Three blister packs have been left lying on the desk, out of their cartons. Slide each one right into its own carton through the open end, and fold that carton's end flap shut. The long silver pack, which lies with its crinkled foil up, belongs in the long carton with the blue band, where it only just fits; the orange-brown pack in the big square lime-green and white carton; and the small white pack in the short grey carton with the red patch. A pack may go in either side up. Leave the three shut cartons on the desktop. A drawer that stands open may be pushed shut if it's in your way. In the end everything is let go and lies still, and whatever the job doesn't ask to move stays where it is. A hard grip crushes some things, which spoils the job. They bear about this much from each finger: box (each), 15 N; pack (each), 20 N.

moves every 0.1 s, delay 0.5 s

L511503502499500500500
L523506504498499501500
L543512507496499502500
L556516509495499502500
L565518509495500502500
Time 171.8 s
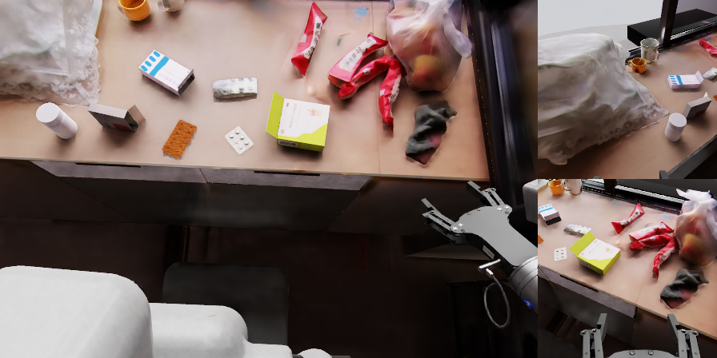C572 R568635285472557577594500534070e566646175 L333635319542559569585501447071e337615200

L566518509495500503500
L567518509495500503494
L568517510495500503494
L567519509495500503495
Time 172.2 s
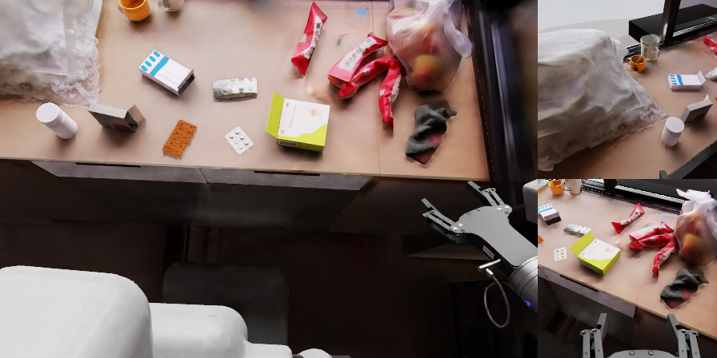C572 R568635285472557577594500534070e566646175 L346639322539563567587500450071e337615200

L568519508495501503500
L567521506495501503500
L567522505495501503500
L566525503495501503500
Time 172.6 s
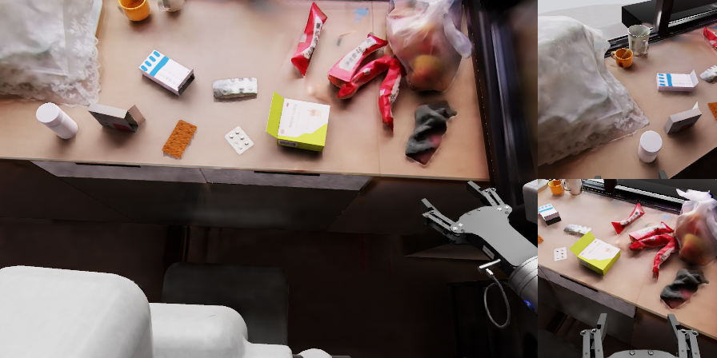C572 R568635285472557577594500534070e566646175 L371646326534569564589499454066e335618208

L566525502495500502500
L566528499495500502500
L566529498495501502500
L565531494495502501500
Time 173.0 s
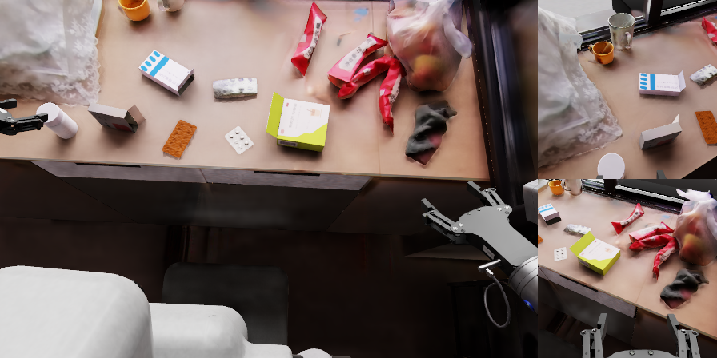C572 R568635285472557577594500534070e566646175 L396655330529575559590500456064e334622227

L563531493496501501500
L553530491497501501500
L546527490e528500537
L531519493e520493524
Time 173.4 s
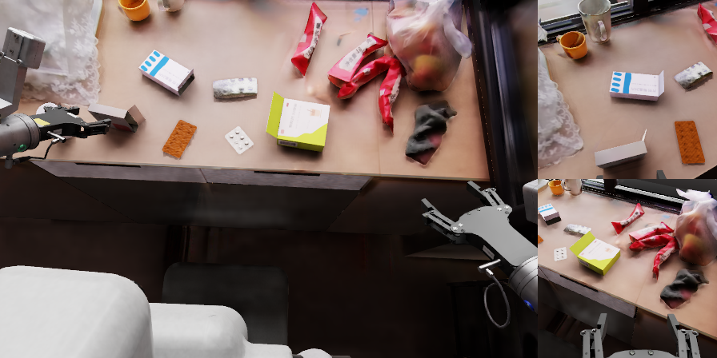C572 R568635285472557577594500534070e566646175 L421665331525579555591500459064e339627251

L521512496
L510505499
L503503499
hold
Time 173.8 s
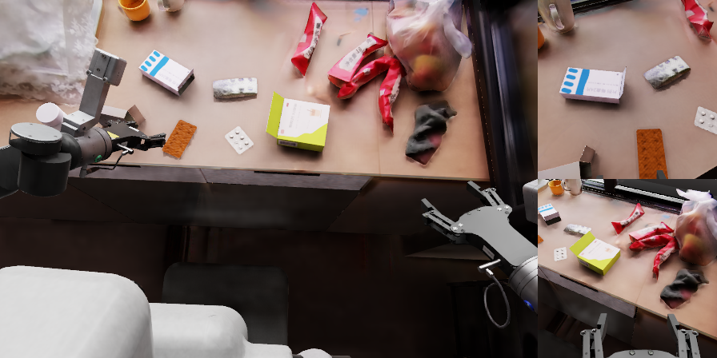C572 R568635285472557577594500534070e566646175 L442676328525581552591499459064e349631270

hold
hold
hold
L500512499
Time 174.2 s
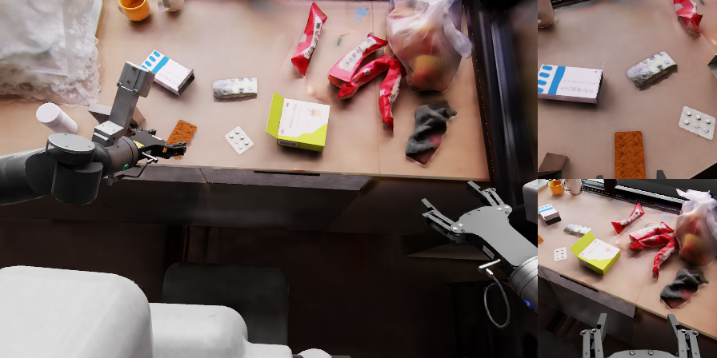C572 R568635285472557577594500534070e566646175 L447679327525582552591499458064e354631275

L500523498
L499526496
L499522496498499501500e500499500
L499515498e501494502
L500508500
L500503501
hold
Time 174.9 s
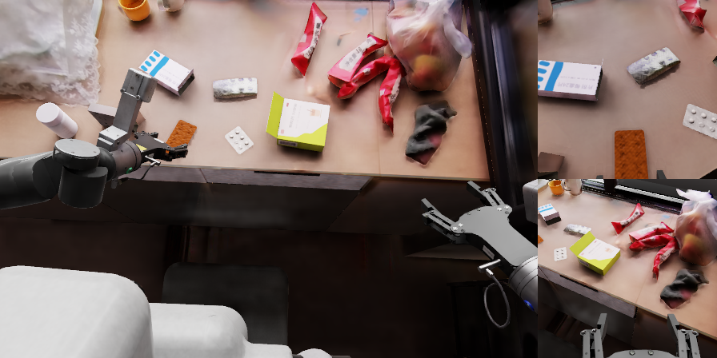C572 R568635285472557577594500534070e566646175 L447685327525581553591500458064e354632275

hold
hold
L500502500
L500503500
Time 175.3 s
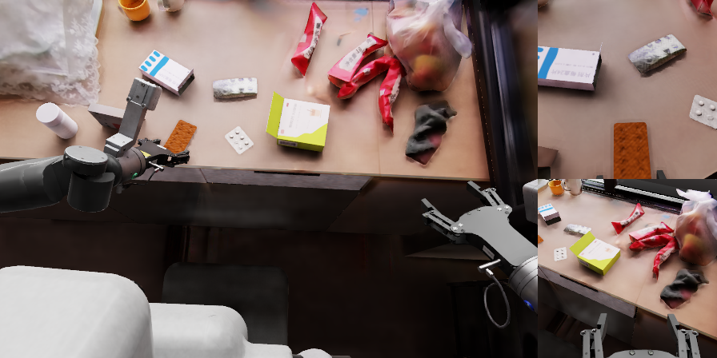C572 R568635285472557577594500534070e566646175 L447690326524582552591500459064e354632275

L500503499
L500503499
L500503498
L500503498
L500503498
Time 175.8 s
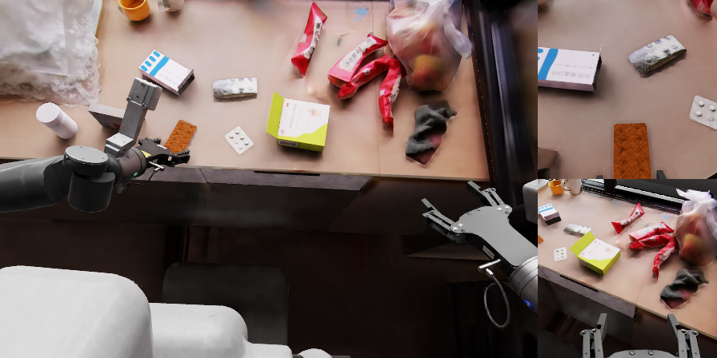C572 R568635285472557577594500534070e566646175 L447690327524582552591500459064e354632275

L500503498
L500503498
L500503498
L500503498500500500494
L500503498500500500494
L500503497499501501488
L500503497499501501488
L501503497499501500488
L500503497499500500490e500491502
L500503497499500500493e500490502
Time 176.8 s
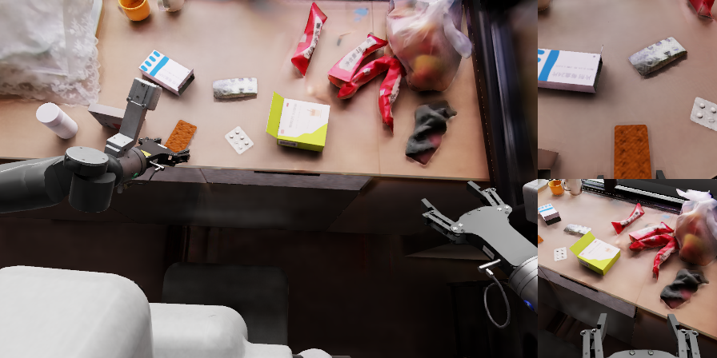C572 R568635285472557577594500534070e566646175 L447690327524581553591500459060e354632275

L500503497
L501503497
L501503497
L501503497499501500507
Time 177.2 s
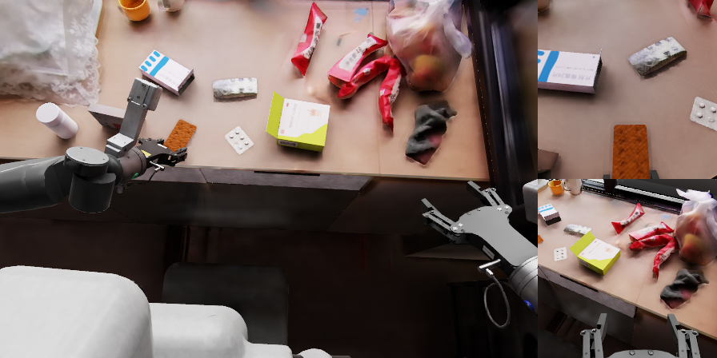C572 R568635285472557577594500534070e566646175 L447689327524581553591500459046e354632275

L500503497
L500503497
L500503497
L500503497
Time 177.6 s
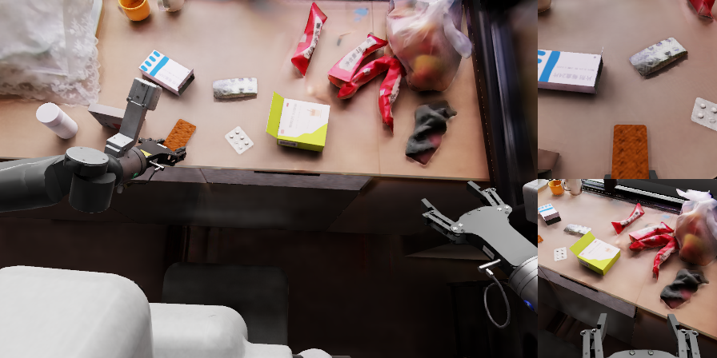C572 R568635285472557577594500534070e566646175 L447689327524581553591501459046e354630276

L501494497
L501485497
L510482505500512500500
L518482513502522500500
L518488520502525500500
L522492521501527499500
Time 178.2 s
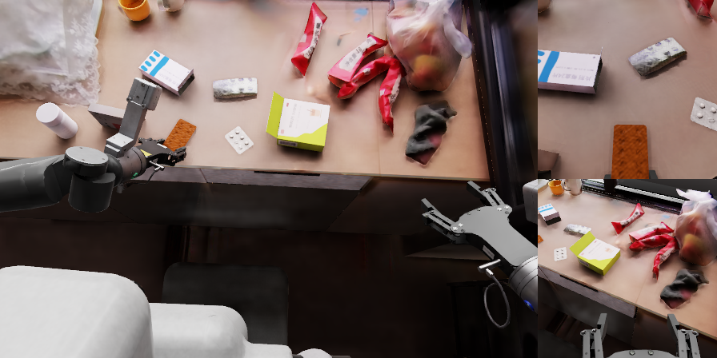C572 R568635285472557577594500534070e566646175 L447689326524582552591500458046e354629276

L525495523501528500500
L529495524501528500500
L532496524500528500500e528482523
L533495526500529500500e535474526
